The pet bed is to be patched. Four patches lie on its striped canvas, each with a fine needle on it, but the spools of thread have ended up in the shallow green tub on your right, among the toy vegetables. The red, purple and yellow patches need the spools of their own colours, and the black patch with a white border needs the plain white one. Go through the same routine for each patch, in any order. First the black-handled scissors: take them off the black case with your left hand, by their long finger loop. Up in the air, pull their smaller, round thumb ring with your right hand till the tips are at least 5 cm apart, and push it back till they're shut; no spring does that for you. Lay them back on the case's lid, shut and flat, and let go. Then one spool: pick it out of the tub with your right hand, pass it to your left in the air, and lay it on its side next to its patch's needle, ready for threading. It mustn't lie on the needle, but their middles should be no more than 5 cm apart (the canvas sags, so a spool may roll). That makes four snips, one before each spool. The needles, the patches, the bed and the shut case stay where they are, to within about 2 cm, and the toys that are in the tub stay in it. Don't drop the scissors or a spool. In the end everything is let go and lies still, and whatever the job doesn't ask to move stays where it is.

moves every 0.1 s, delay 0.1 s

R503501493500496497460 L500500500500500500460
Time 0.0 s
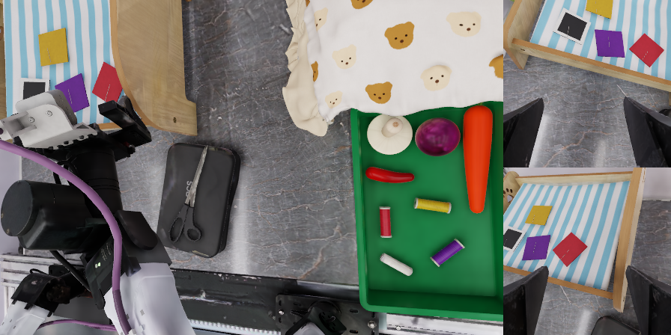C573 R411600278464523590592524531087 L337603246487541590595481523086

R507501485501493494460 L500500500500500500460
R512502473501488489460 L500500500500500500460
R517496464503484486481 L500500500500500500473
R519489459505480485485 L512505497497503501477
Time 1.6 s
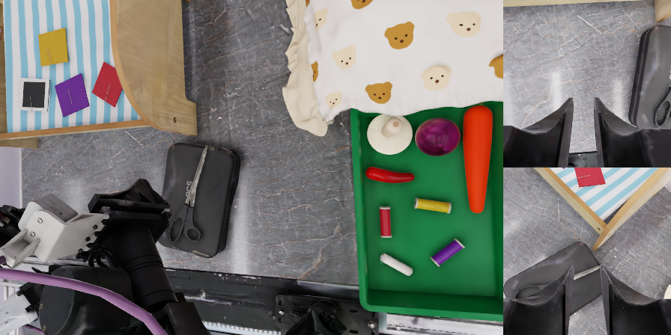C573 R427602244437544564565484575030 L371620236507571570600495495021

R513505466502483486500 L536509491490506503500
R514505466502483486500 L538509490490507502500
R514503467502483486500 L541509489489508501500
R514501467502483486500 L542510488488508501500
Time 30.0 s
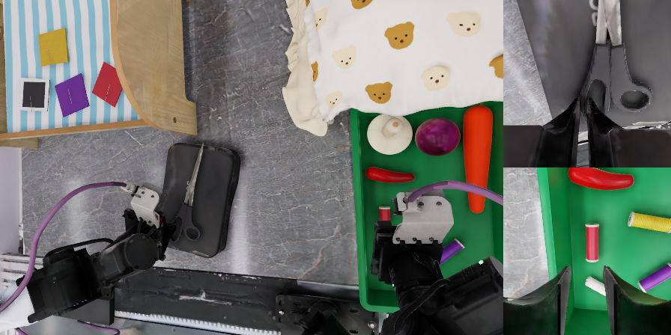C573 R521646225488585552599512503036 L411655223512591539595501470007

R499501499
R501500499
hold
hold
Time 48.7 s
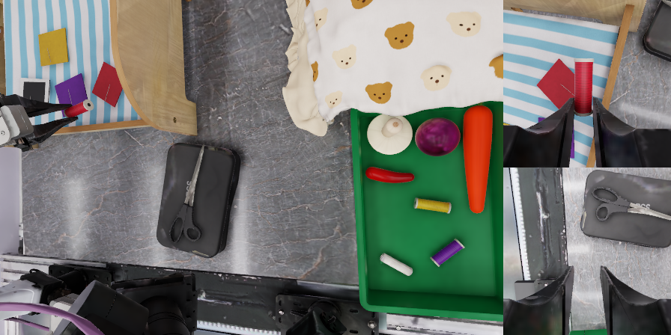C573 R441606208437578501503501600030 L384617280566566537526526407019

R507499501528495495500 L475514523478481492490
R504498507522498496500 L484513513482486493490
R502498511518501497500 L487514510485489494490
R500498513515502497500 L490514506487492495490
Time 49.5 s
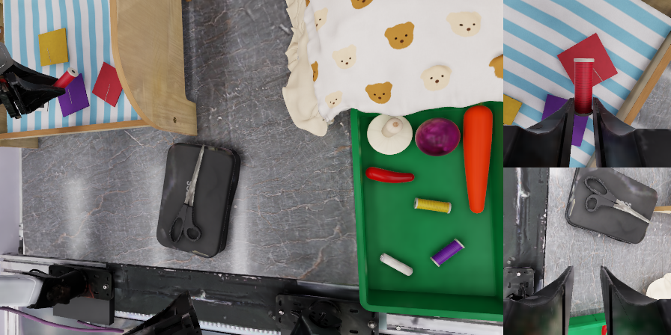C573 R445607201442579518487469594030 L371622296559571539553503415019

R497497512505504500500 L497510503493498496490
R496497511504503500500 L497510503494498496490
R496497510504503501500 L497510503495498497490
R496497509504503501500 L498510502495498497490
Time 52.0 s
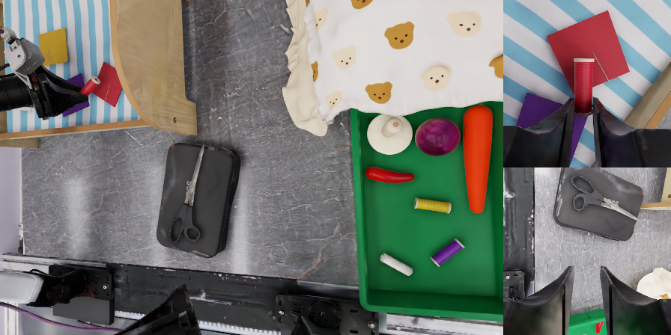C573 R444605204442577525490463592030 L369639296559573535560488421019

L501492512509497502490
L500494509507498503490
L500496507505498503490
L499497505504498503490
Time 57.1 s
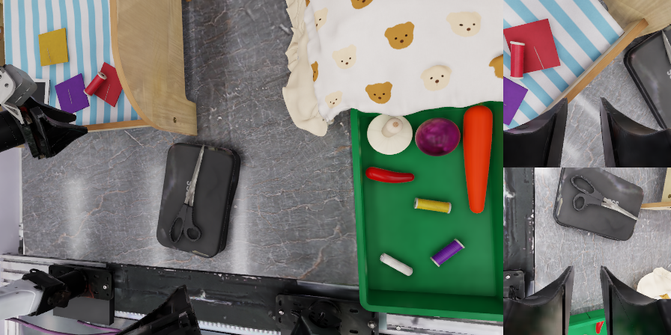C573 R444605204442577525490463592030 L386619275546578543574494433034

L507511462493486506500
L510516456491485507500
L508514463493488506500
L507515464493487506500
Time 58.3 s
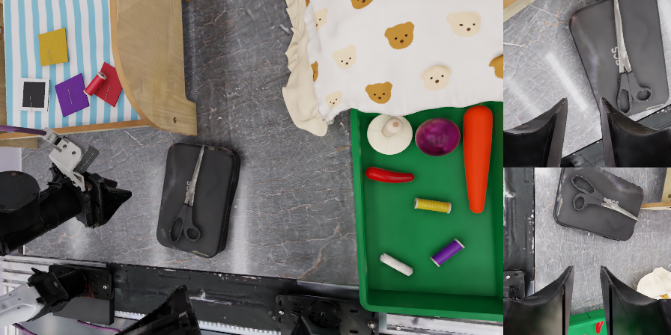C573 R444605204442577525490463592030 L403626246529586541587494452034

L500527470495486508500
L503533466495486509500
L500531471495489509500
L498534474496489509500
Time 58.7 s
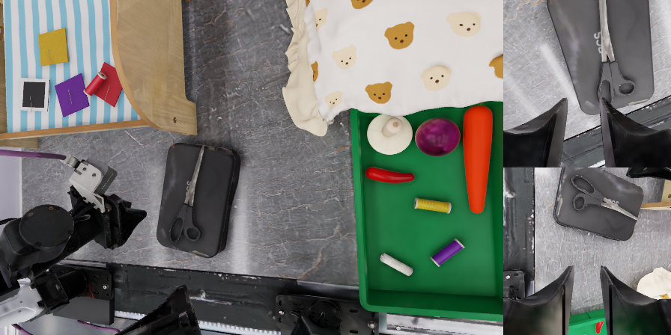C573 R444605204442577525490463592030 L409630234525588540591493459034

L495533479497489509500
L495533480498490509500
L496530482498493508500
L494528487499494507500
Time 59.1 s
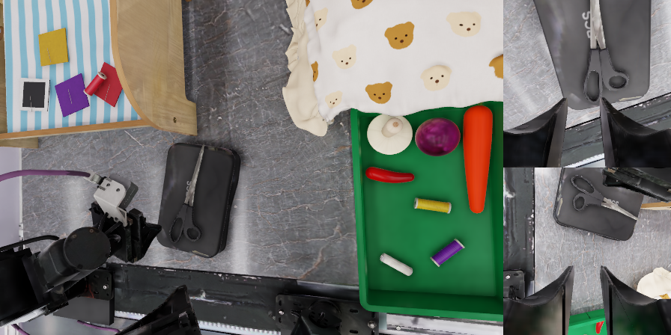C573 R444605204442577525490463592030 L412636227519591538594495465034

L492525493500494506500
L492523495501495506500
L492522496501497506500
L492521496501497506500
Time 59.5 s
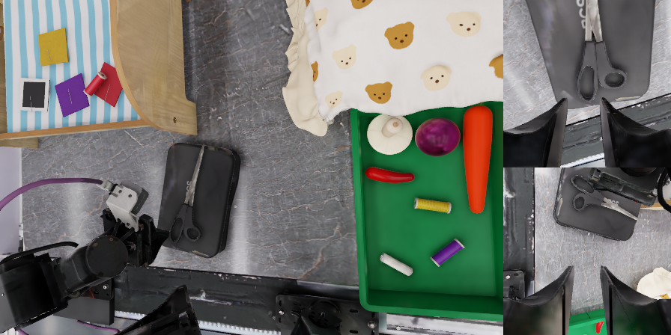C573 R444605204442577525490463592030 L413641224517591537595495468034

L490519498501498506500
L489519499502498507500
L488520499502498507500
L488519499502498507500
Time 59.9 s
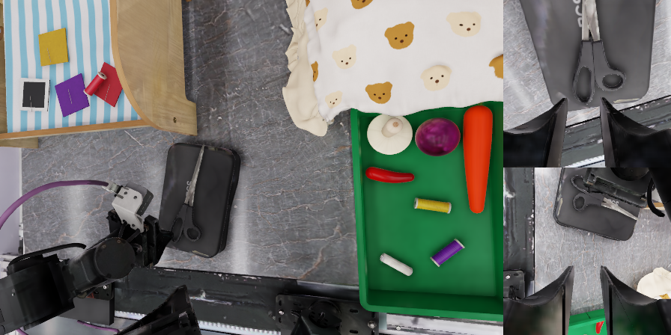C573 R444605204442577525490463592030 L414643223517591537595495469034

L488517500501499507500
L488514501501499506500
L487513501501499506500
L487513500501499507500
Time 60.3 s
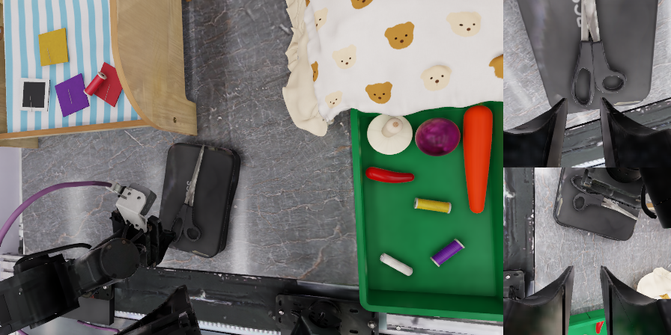C573 R444605204442577525490463592030 L414644223517591537595495469034

L486513500501499507500
L487511500501499506500
L490507500501499505500
L495503500
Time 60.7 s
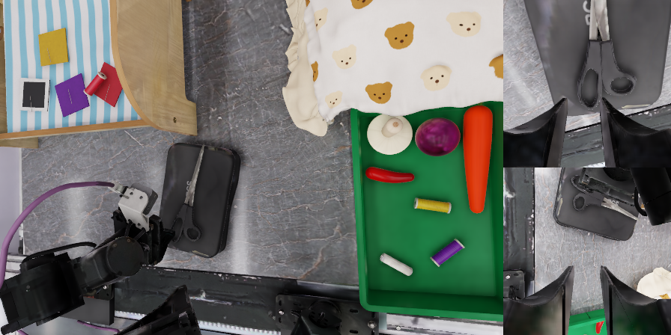C573 R444605204442577525490463592030 L412647223513592538595499470034

L498500500
hold
hold
hold
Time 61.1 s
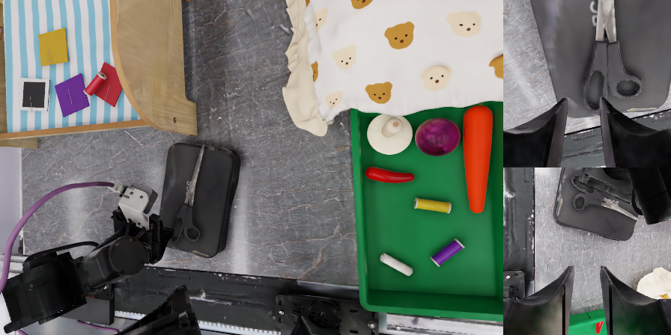C573 R444605204442577525490463592030 L411648223511591539595501470034

hold
hold
hold
L501498500
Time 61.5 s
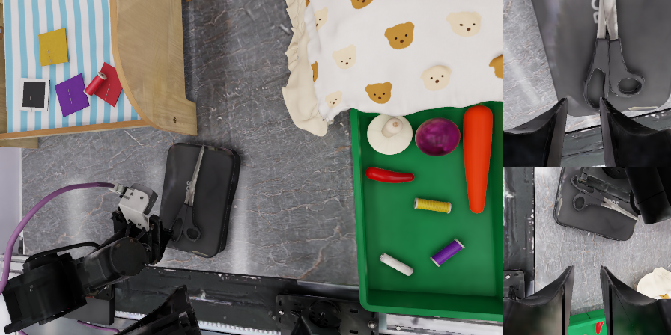C573 R444605204442577525490463592030 L411648223511592539595502470034

L502498501
L502498501
L502502501500499499487
L502506501500498499487
L502510501500497499489
L502514501500497499500
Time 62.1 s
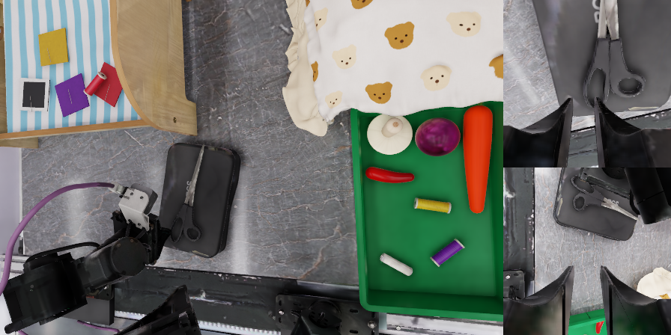C573 R444605204442577525490463592030 L411648223510592538596501471022

L502514501
L501514500
L501513500
L501513501
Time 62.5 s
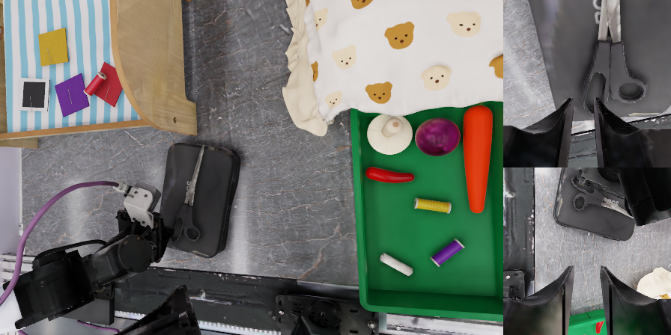C573 R444605204442577525490463592030 L411651223510592538596501473021

L500511501
L500511501
L500511501
L500510501
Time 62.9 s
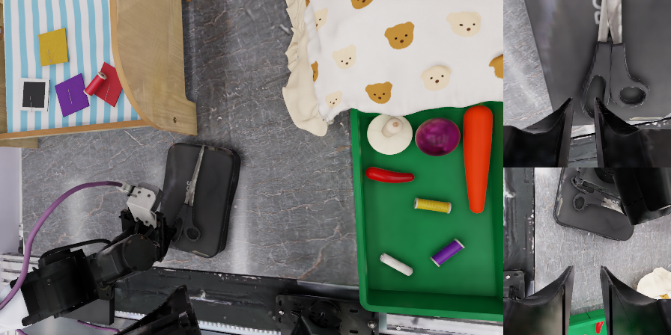C573 R444605204442577525490463592030 L411653223510592538596501473021

L500508501
L500506501
L500505501
L499505501
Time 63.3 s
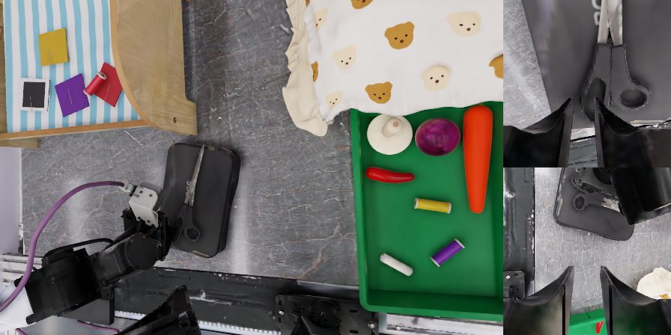C573 R444605204442577525490463592030 L411654223510592538596501473021

L499505501
L499504500
L499502501
hold
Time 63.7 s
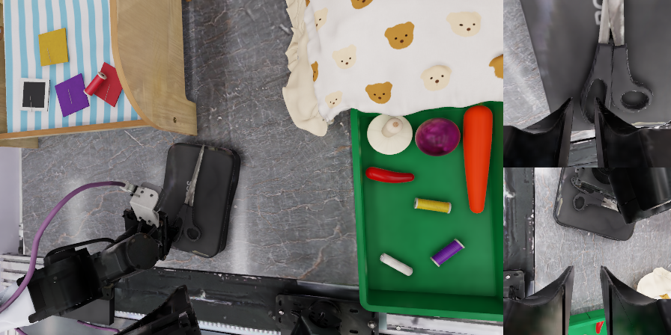C573 R444605204442577525490463592030 L411655223510592538596501473021

hold
hold
hold
L499500500500499500478
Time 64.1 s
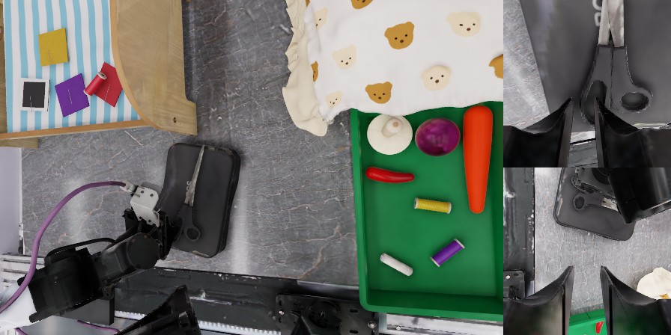C573 R444605204442577525490463592030 L411655223510592539596500473021

L499500500500499500478
L500500500500499500487
L500500500500500500493
L500500500500500500493
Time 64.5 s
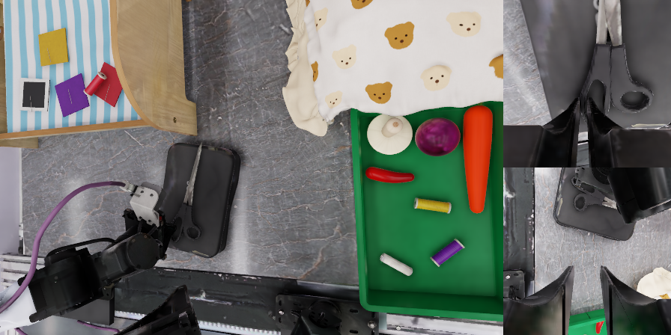C573 R444605204442577525490463592030 L411655223510592539596501474007

L500500500500500500493
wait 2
L500493500
L500487500
L500478500
L500469500500502499493
L501461502501506496493
L504456504502510493493
L505455504502517490493
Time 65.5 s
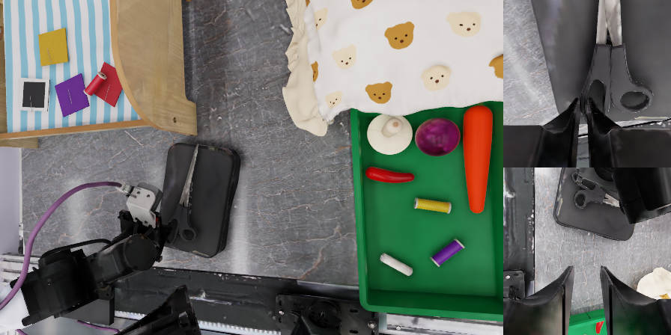C573 R444605204442577525490463592030 L409652222508592538596503472007

L506457505502522488493
R494500500504498500500 L506460506502526486493
R489501499508496499500 L507464505502529485493
R481501500514494498500 L508467503502531485493
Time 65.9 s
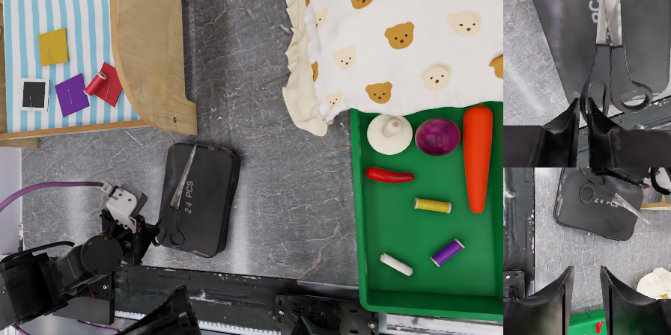C573 R444605204441577525489462592030 L409642224521590537591496458007

R475502503519494497500 L508470501503533486493
R471504507523495496500 L509471501503533485493
R470506510526495496500 L510470500503534484493
R469505512528495496500 L510468500503534483493
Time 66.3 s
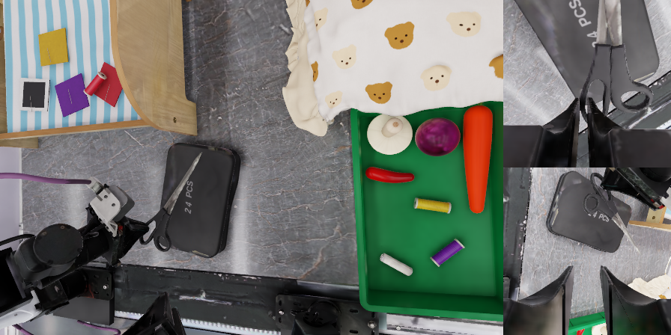C573 R438604201440575528479452585030 L408637226535588531580489441007

R469502513529495497500 L512466500504534483493
R468500513530495498500 L512465499504534482493
R468498512530494499500 L513462499505535481493
R469498511530494499500 L513458499505535480493
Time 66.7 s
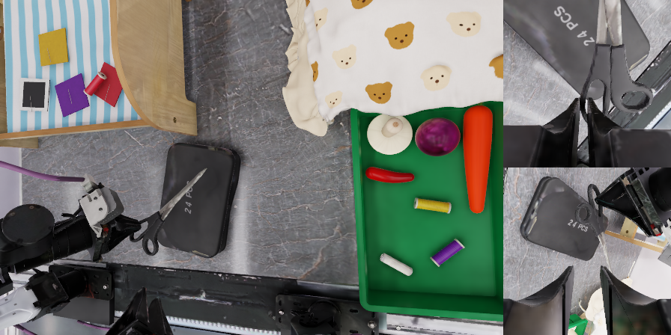C573 R427607202441570540467434567030 L406633227551584518560481422007

R469498510529493498500 L513453499506535479493
R478497509522496499500 L514458497505528481493
R480497508521497499500 L513461495505527482493
R482497507519497500500 L512466494503526484493
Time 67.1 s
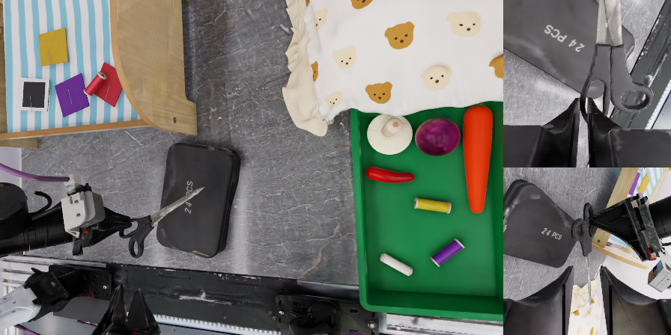C573 R418608203439562549459422548030 L407626229563578507539477411007

R483500506519497499500 L511466495503525485493
R485501506517497499500 L511467497503524485493
R488500505515498499500 L510469495503523485493
R490499505513499499500 L509471494502522485493
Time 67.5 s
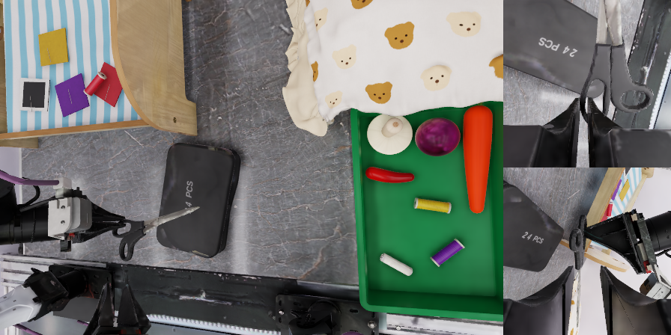C573 R413608204437555554456417534030 L407622230568573497522476405007

R492500504511499499500 L509471494502519486493
R496502504508500499500 L509471494501519486493
R499503504506501499500 L509471494501519486493
R501503503504502499500 L509472494501517486493
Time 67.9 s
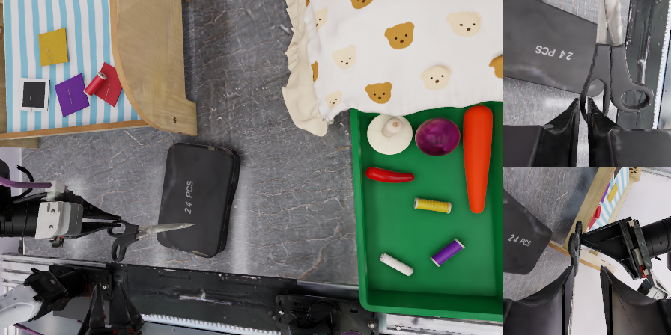C573 R410607204435552556455415526030 L407619230570570489509476403007

R502504503504502499500 L508475493501513488493
R502505503503502499500 L508478492500510489493
R502505503503502499500 L509478492500508489493
R502505503503502499500 L510478494500507489493
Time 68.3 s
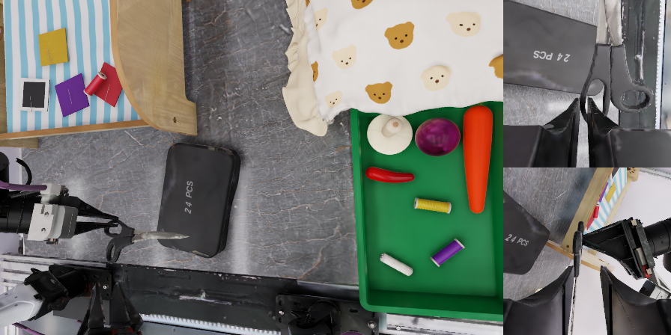C573 R410607204435551557455414525030 L407618230571569484501476403007

R502503502 L510479495500506490493
R501501501 L509481496500505491493
L507486495499504493493
L504493495498503495493
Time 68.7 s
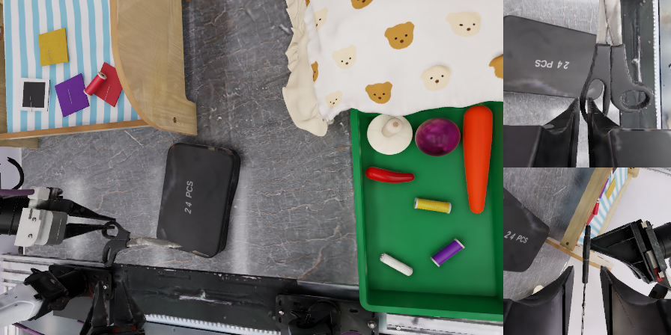C573 R410608205437550559454414524030 L408614230574565483496478403007

L502497496498502497493
L501498498
hold
hold
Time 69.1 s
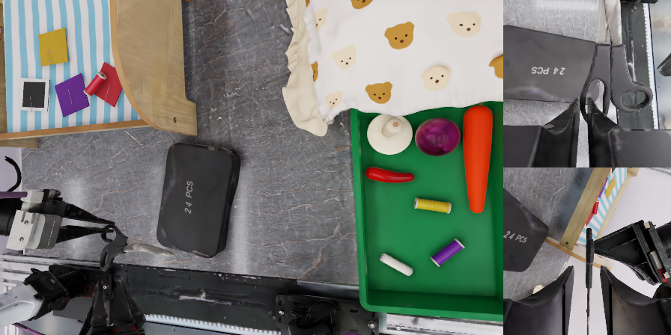C573 R410607205437550559455414524030 L409612229576561479493476403007

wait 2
R495504507
R492507514499499500500
R489509517
R491508514
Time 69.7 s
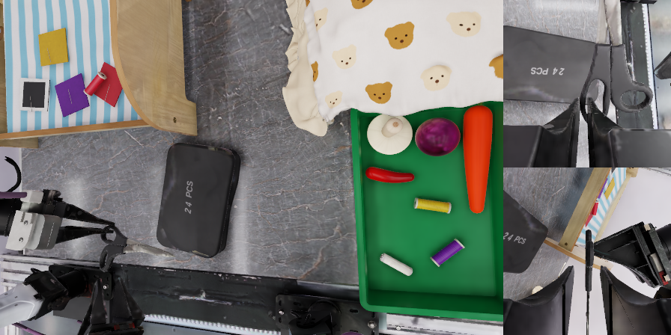C573 R410608207437550560454414523030 L409612228576561479492476403007

R490505509498497501500
R490504507498497501500
R491505508498497501500
R491506509
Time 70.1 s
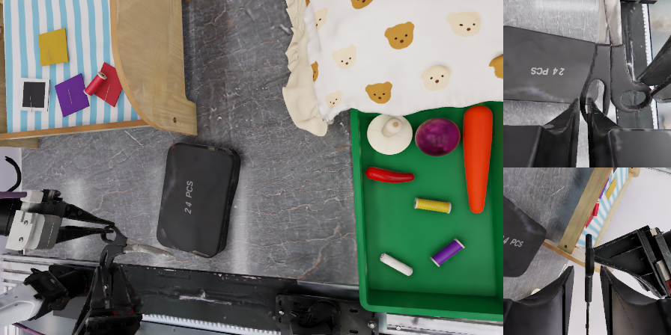C573 R408610210437550559454414524030 L409612229576561479492476403007

R492506507
R492504507
R492504507
R493504506
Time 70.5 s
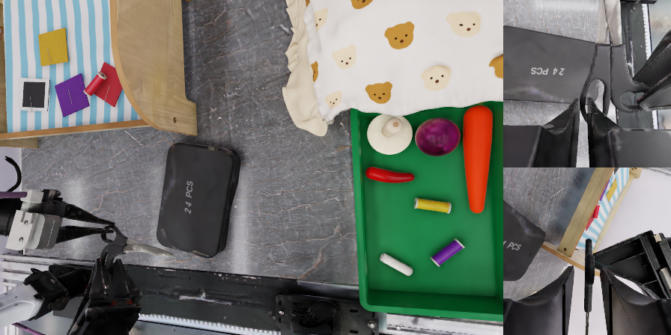C573 R406611213437550559454415524030 L409612229576561479492476403007

R495503504
R497502502
R498501501
R498501501
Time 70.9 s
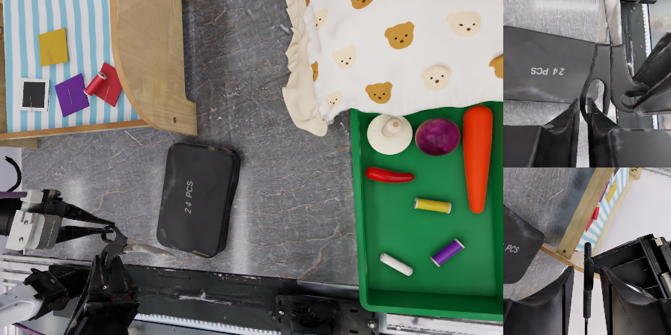C573 R405612214436550558454415523030 L409612229576561479492476403007

R498502501
R499501501
hold
hold
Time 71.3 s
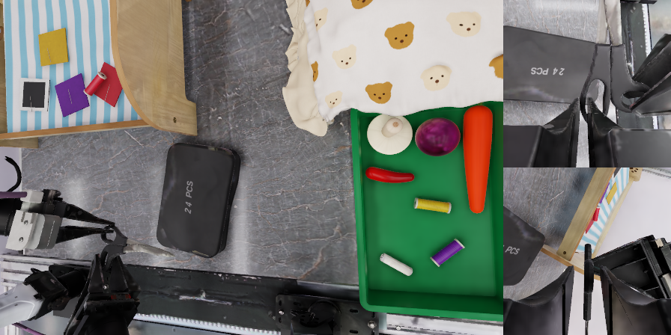C573 R405612214436551557454415524030 L409612229576561479492476403007

hold
R500500500500500500477
R500500500500500500477
R500500500500500500484
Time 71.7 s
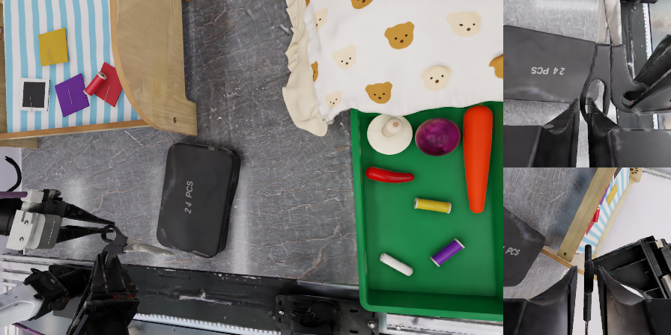C573 R405612214435551557454415524022 L409613229576562479493476403007

hold
hold
hold
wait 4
R503498494497494501491
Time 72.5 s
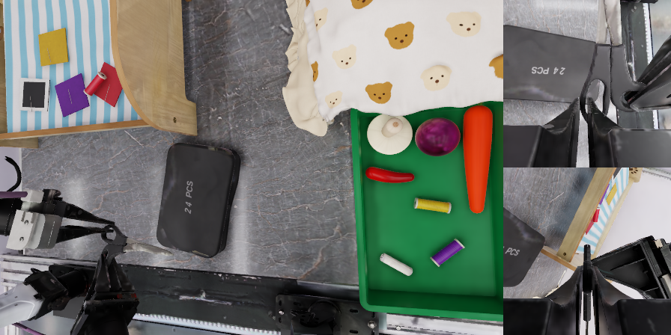C573 R405612214435551557454414524010 L409613229576562479493476403007

R505495487493487503491
R508492481490481504491
R509490477488477505491
R510490477488477504491
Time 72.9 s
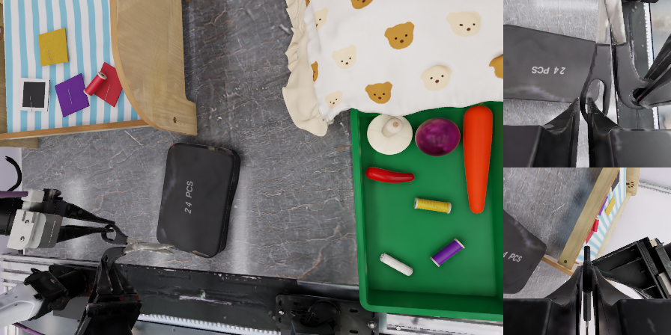C573 R406611211428551547455414524010 L409613229576562479493477403007

R511490477488476504491
R512490478488476504491
R514490478488476504491
R510494482492482503491
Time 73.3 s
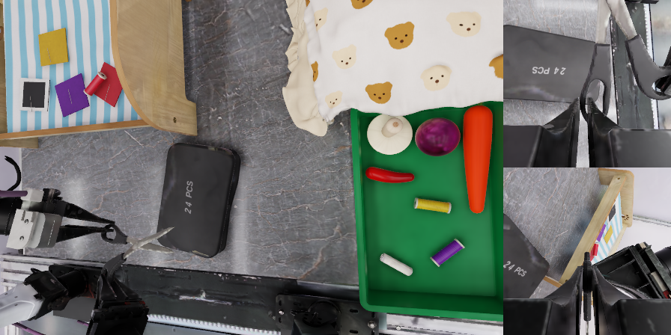C573 R409607206417551524455414525010 L409612229576562480493476403007

R510494483492483503491
R509495485493484502491 L500501498
R510495485492483502491 L500501498
R507497487494487501491 L500501498
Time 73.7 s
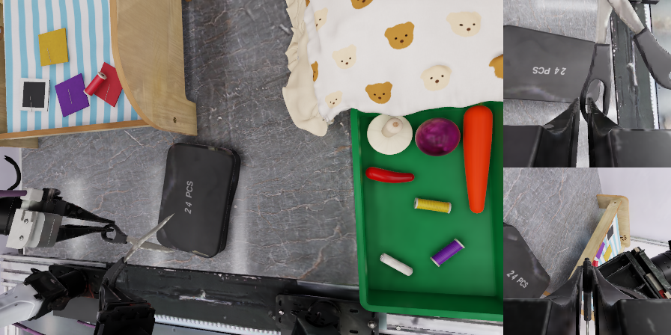C573 R412605203413548508455414525010 L409612229576562480493477403007

R507497487495488501491
R507497488495489501491
R508496487494488501491
R509496486494487501491
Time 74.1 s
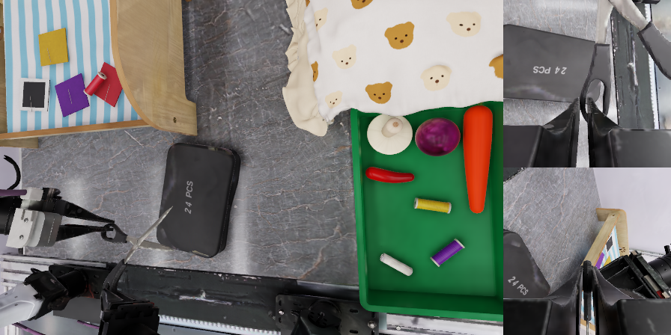C573 R414603202411546498455414525010 L409613229576562480494477403007

R509496487494487501491
R507497488495490500491
R504498489496492499491
R503499490497495499491
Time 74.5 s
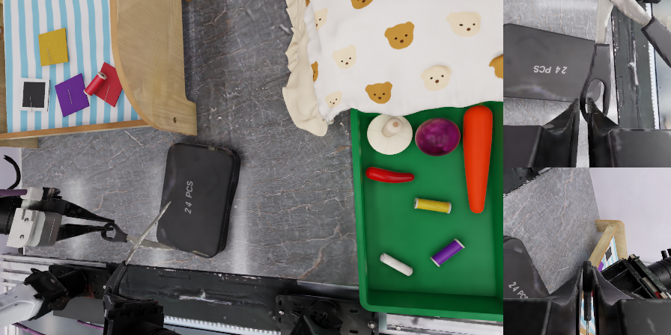C573 R415602201410543490456414524010 L409613230576562480494477403007

R502499491497496499491
R502499491497496499491
R502499491497496499492
R502498491497496499491
R502499492498497499492
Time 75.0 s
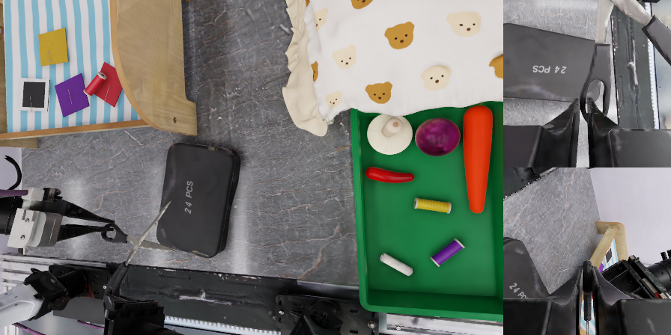C573 R416602200411543488455414524010 L409613229576562480493476403007

R501499494498497499492
R501500496
R501501498
R500501498
